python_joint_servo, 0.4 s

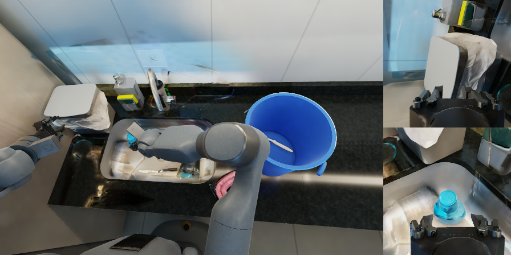R joints -129 -81 83 96 123 -13 16, 512 178 15, 36 53 -77, 83 -56 1, 73. L joints 51 72 -17 -132 -83 21 -4, 470 388 266, 76 31 -57, -53 -22 -82, 37. Camera 165 -201 842, 45 13 -89, 7 -99 -10
right.servo_j([-2.243, -1.417, 1.444, 1.682, 2.154, -0.232, 0.279])
right.gripper.move(0.073)
left.servo_j([0.893, 1.261, -0.300, -2.306, -1.447, 0.361, -0.073])
left.gripper.move(0.037)

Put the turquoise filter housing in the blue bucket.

right.servo_j([-2.312, -1.403, 1.510, 1.655, 2.106, -0.276, 0.312])
right.gripper.move(0.074)
left.gripper.move(0.036)
